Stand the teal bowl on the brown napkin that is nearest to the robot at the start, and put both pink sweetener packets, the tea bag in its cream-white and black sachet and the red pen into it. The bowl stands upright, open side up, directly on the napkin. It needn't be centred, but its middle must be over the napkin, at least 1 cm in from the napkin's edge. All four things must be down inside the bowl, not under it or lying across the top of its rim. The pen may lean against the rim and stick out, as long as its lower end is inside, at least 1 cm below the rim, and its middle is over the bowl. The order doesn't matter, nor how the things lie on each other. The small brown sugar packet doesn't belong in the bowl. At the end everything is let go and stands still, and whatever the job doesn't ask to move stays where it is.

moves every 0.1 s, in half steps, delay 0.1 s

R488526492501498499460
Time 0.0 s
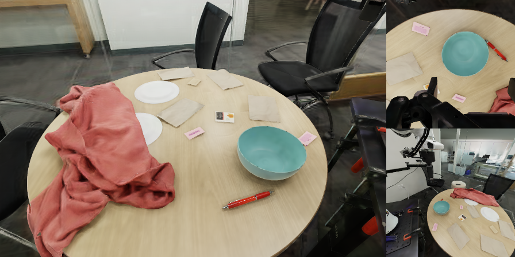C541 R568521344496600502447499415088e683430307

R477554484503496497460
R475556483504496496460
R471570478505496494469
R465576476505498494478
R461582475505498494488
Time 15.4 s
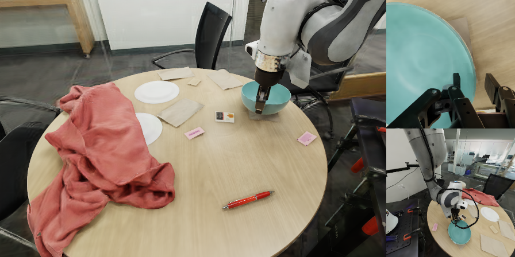C541 R555601397508598518461520410037e609444357

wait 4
R500466494
R497434489
R475398485496494502500
R460370485492486503500
R446398496489480503540
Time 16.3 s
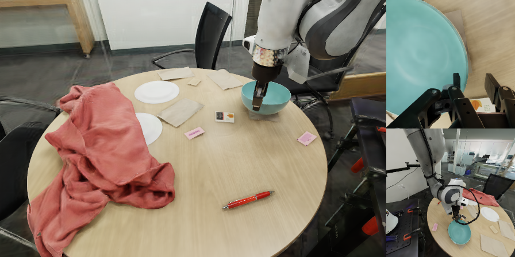C541 R550595396506598517461518410037e611441355

R440440509487476502540
R433484517485476502538
R452508513486482501529
R451538517484482499520
R448556518482482499511
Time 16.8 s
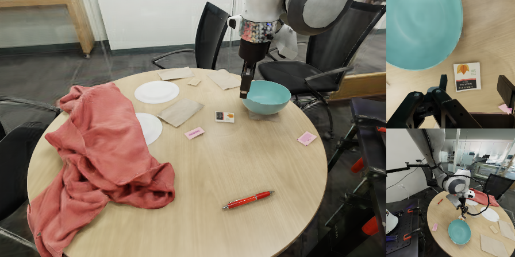C541 R538584397502599513472513405071e614439355

R444564519482480499500
R452554516484484499500
R461552516486486501500
R469548512486488501500
R475542509487488502500
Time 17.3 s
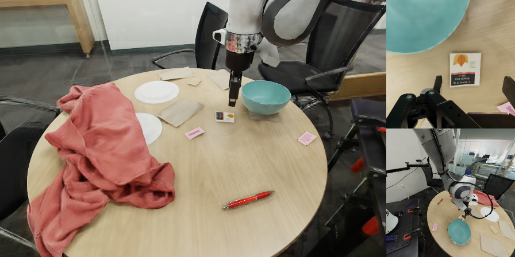C541 R530594399501600506481506402078e608448363

R481536509489488500500
R486526506490490502500
R489522503492494500500
R492518503493496499500
R493518502494496500500
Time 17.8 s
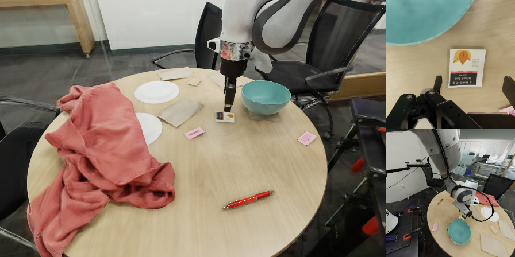C541 R527600400500600503485503401078e605454367

R496518502494496500500
R496520502494496500500
R497516503
R497512503
R497506503
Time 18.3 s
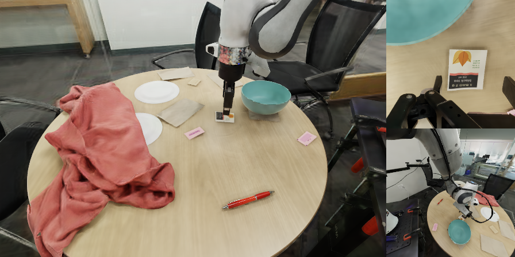C541 R527603400500600501486501401078e604456368

R499502504
R499500504
hold
hold
hold
